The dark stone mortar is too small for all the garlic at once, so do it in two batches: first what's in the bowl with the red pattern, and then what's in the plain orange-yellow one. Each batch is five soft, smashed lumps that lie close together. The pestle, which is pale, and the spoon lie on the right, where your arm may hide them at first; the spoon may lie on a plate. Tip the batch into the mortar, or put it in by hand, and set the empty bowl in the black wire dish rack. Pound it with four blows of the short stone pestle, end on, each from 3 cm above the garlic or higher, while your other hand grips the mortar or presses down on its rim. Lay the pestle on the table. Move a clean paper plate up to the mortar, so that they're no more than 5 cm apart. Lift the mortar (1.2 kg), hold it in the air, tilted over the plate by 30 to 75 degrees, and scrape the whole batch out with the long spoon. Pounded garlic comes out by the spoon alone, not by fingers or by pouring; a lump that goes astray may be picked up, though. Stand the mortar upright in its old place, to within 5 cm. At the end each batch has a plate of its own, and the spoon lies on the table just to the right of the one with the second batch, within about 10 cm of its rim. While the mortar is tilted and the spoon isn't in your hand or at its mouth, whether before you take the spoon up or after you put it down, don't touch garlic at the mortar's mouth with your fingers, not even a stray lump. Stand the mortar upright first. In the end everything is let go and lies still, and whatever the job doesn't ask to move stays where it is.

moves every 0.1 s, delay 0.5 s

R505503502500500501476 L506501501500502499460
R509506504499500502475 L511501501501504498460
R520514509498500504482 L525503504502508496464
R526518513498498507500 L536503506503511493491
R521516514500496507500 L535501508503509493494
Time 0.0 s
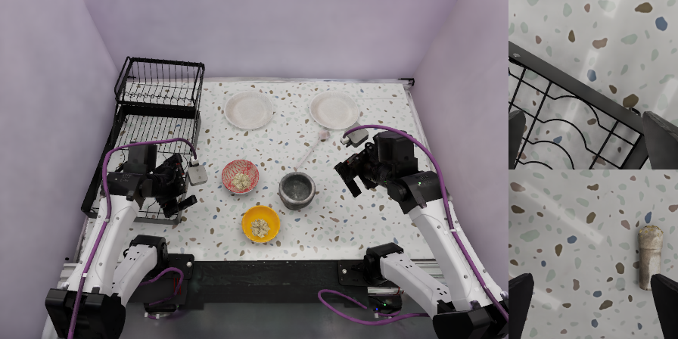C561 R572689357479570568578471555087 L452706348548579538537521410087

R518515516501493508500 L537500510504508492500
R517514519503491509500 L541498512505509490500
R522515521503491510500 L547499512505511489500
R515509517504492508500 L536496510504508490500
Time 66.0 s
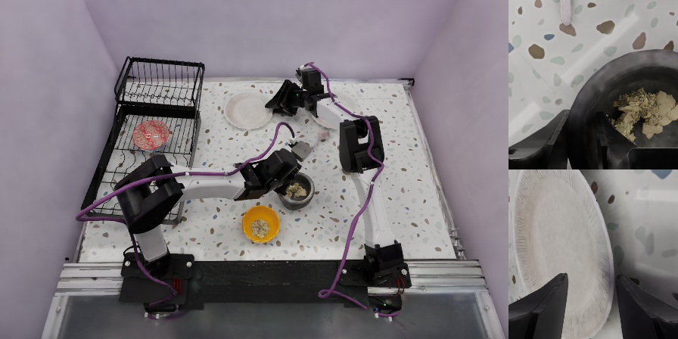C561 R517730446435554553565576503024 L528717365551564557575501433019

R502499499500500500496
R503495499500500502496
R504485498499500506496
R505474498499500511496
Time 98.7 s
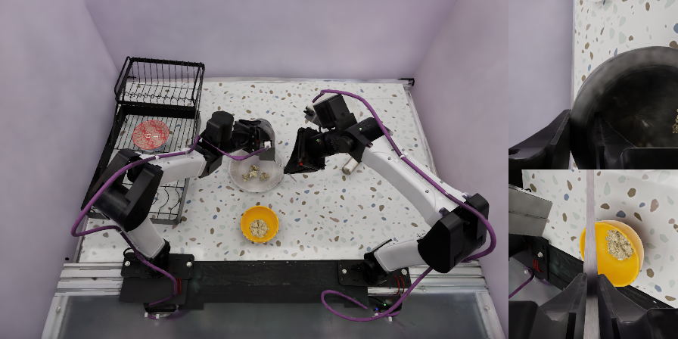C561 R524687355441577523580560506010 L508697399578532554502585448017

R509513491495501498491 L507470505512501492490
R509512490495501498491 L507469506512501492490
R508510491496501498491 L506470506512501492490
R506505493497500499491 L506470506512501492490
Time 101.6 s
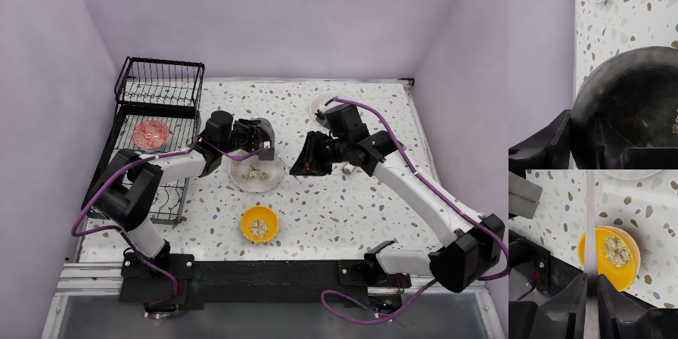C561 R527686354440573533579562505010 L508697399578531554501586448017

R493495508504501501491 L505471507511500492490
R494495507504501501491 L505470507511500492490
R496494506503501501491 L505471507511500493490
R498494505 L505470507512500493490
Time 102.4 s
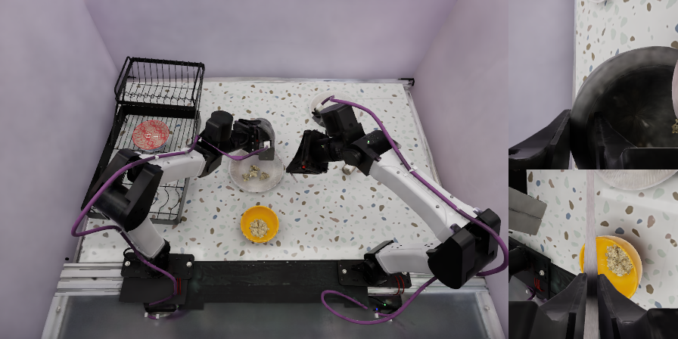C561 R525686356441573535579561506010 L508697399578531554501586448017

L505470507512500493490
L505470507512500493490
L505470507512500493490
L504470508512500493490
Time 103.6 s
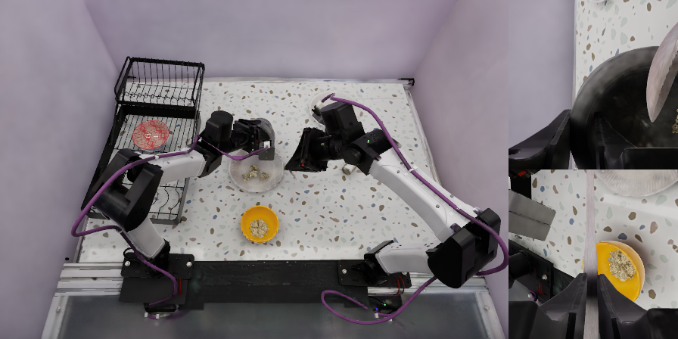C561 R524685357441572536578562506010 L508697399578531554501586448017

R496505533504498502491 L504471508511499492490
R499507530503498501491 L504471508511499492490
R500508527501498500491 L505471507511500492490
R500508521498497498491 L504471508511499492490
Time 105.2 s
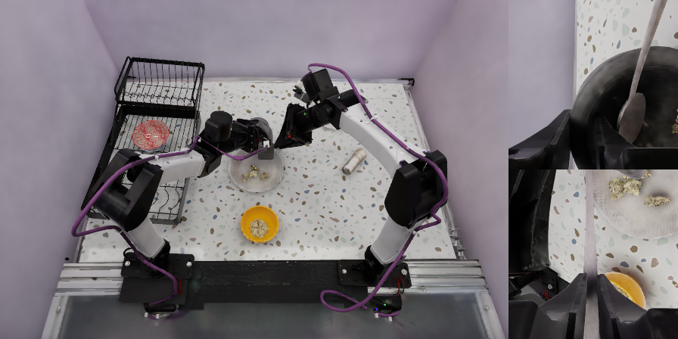C561 R518691378440577519579561503010 L507697400576532556502586449017

R504509472491495495491 L505467509512499492490
R503508470492496496491 L503467510513498492490
R503507465493497496491 L503467511513498492490
R505505462494498497491 L503467511513498492490
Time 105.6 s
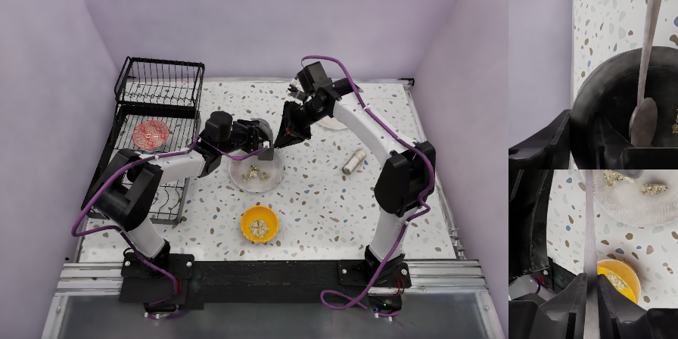C561 R518692377442581509582558503010 L507697399577532554501585448017

R506502460495499498491 L503466511513498492490
R505499460496500498491 L503466511513498492490
R505497463497501498491 L502466512513498492490
R510496465500503499491 L502466512513498492490
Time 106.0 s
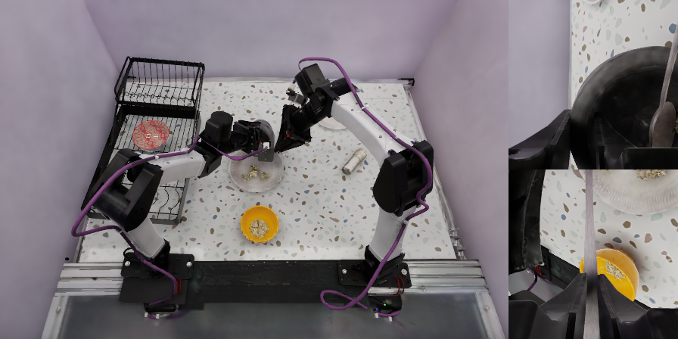C561 R518693374444582505583556503010 L508698398579532553501585447017

R515496468501504500491 L502466511513498492490
R516497474502505500491 L503466511513498492490
R515496480503505501491 L503467511513498492490
R512500484503504500491 L504467510513499492490
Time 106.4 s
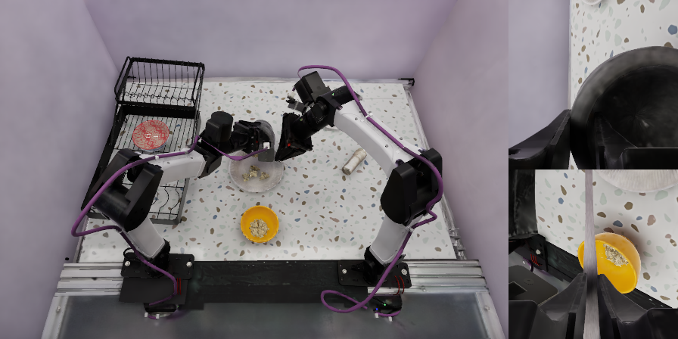C561 R518691365444583504583556504010 L508698398579532553501585447017

R512504485501504500491 L504468510513499492490
R512505487501503499491 L505468509512500492490
R511505487500503500491 L506468508512500492490
R511505488500503500491 L506468508512500492490
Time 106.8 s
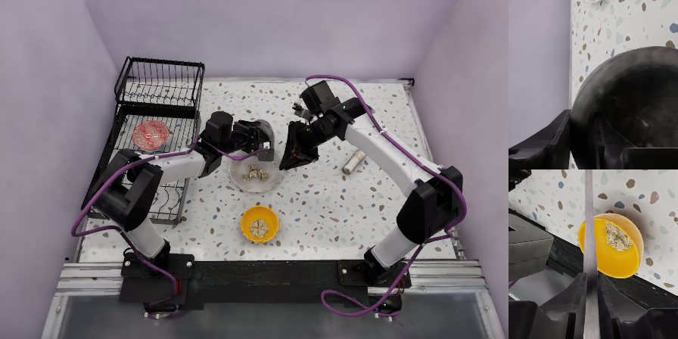C561 R521688358443581510582557504010 L508697399578532554501585447017

R511506488500503500491 L506468508512500492490
R510506489 L505468508512500492490
R508507491 L505468508512500492490
R506508493 L506468508512500492490
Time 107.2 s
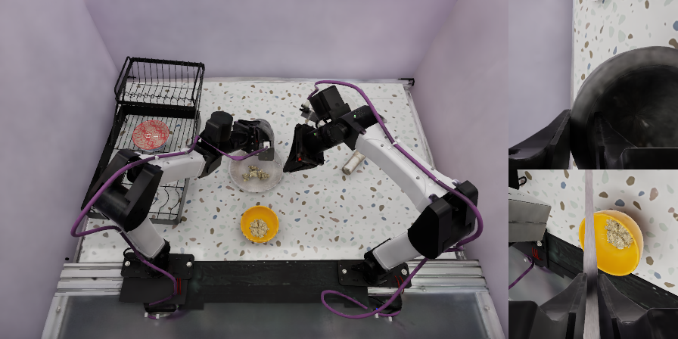C561 R523686355442580515581558504010 L508697399578532554501585448017

R506510493498502498491 L506468508512500492490
R506510494498502498491 L505468508512500492490
R506510493498501498491 L505468508512500492490
R506509494498501498491 L505468508512500492490
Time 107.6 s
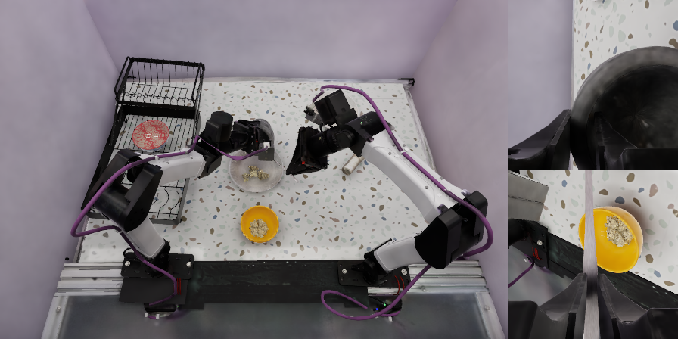C561 R525685353441579517581559505010 L508697399578532554501585448017

R504508494 L505469508512500492490
R503505496 L505468508512500492490
R502502498 L505469508512500492490
L506468508512500492490
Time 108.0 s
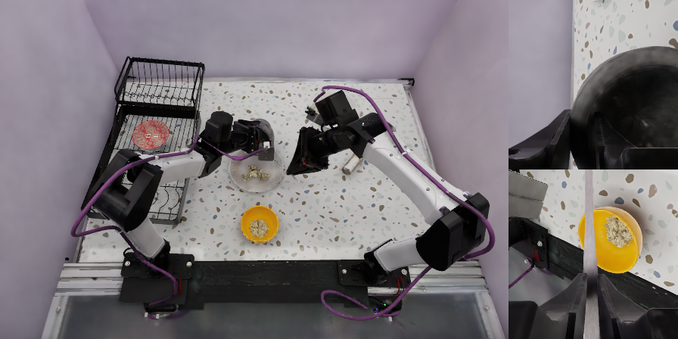C561 R525685353441579518581559504010 L508697399578532554501585448017

L506469508512500492490
L505469508512500492490
L505469508512500492490
R502498496500500501491 L505469508512500492490
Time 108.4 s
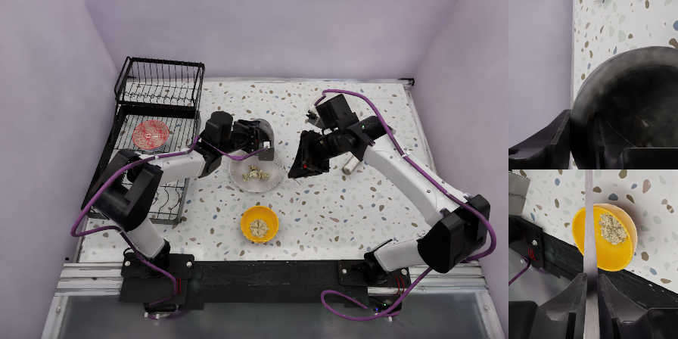C561 R526687352443580517582558503010 L508697399578532554501585448017

R504495493501501501491 L506469508512500492490
R514490489504502502491 L505469508512500492490
R522485487506503503491 L505469508512500492490
R534486490508504503491 L507467505512499492490
R542489493508505502491 L509466502511498492490
R536496495506502500491 L509466501511498492490
R535502498505500499491 L512463495509496492490
R535505501504498499491 L514461490508494492490
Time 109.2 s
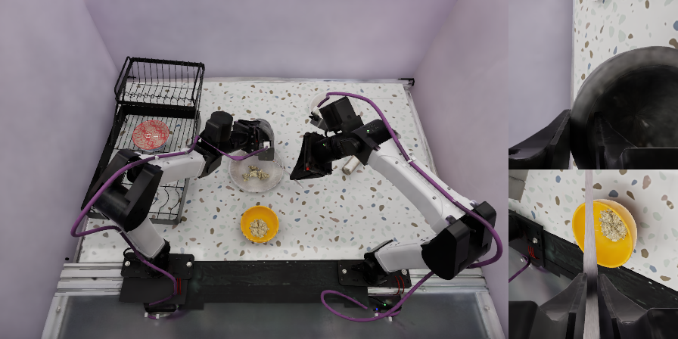C561 R528686350442579520581559504010 L508697399578532554501585448017

R541507504505499499491 L515461486506492492490
R530505501504497499491 L511466490505493492490
R528505499505496499491 L510470489503491492490
R529507500506495498491 L509474488501488493490
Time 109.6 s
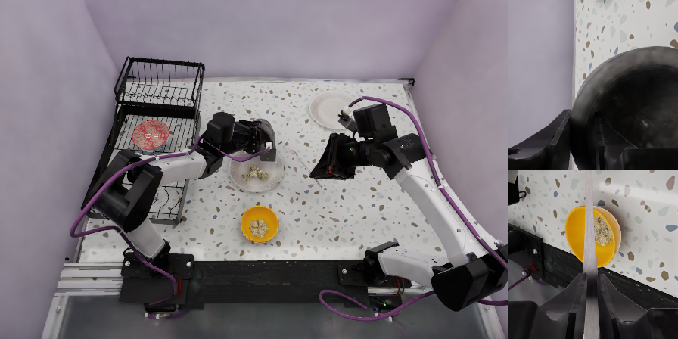C561 R541680349442574535579561503010 L509696398577532556502586449017

R536509502506497498491 L510476485500485494490
R528508502505497498491 L507477490501487494490
R525510501506495497491 L509477487500487493490
R526514501506495496491 L509478487500485493490
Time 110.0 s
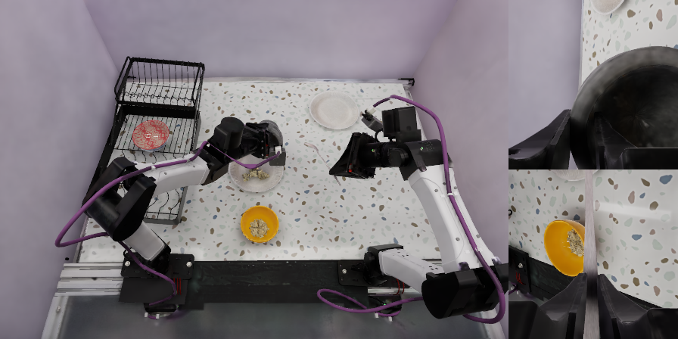C561 R554682352446573542581559502010 L515690391577530557504586450017

R533517503507497494491 L509479484499482493490
R526513503506497495491 L505481490500483493490
R523515504507496494491 L506484488499483493490
R525517506509496492491 L505488487498482494490
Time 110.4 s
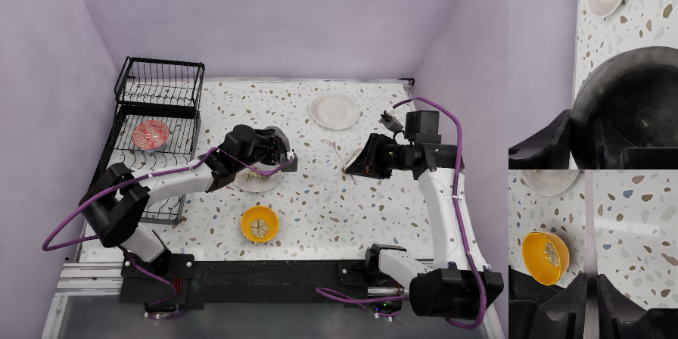C561 R565684354451572548583555502010 L520688383572533561506584447017

R532522509510498490491 L505491484497479495490
R527517510510498491491 L502495490498481495490
R528517512511498490491 L505501487497481496490
R531518513511499488491 L505509487496479498490
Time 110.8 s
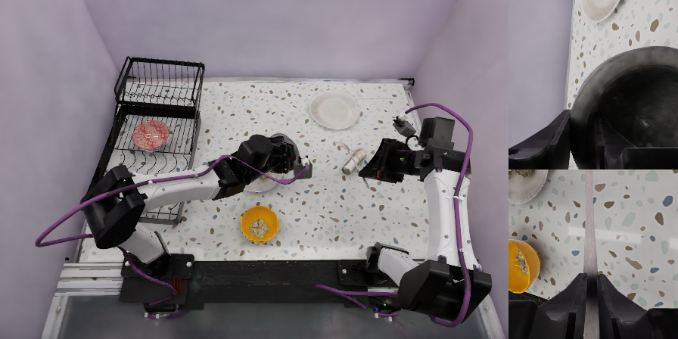C561 R575689354457574552587550501010 L525686376568534565511583445017

R538523513511500486491 L506515484494477501490
R531518512510499488491 L503520490495479502490
R533518513510499486491 L503525487494479503490
R535519515511500485491 L501528485494478504490
